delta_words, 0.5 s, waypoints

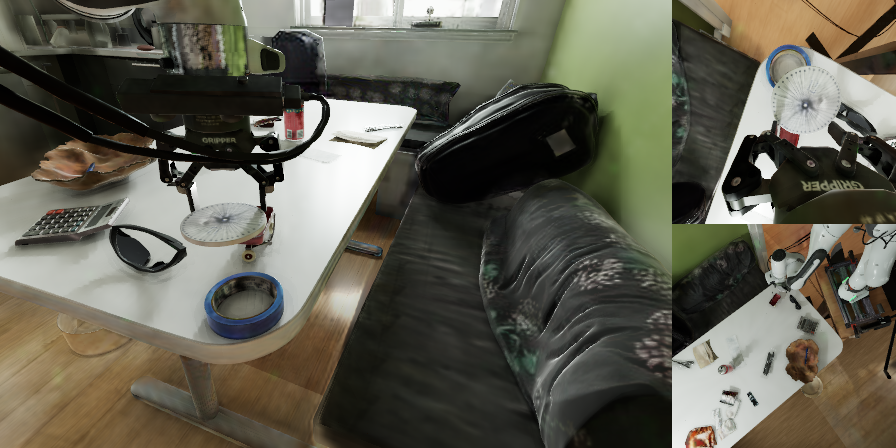R -137 218 393, 0 100 -3, -99 0 -10, 88. Camera 317, 2 51 86, 100 -3 0

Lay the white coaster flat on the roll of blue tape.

R right 30 down 22 near 43 tipaway 1 cw 5 close 11
